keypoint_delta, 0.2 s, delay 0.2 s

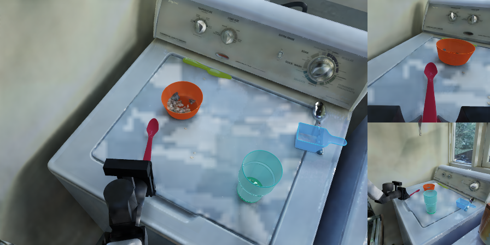R -106 740 344, 10 25 96, 99 -5 -9, 21. Camera 756, -1 84 55, 100 1 0

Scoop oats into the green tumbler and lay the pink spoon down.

R500502499520499497479501501
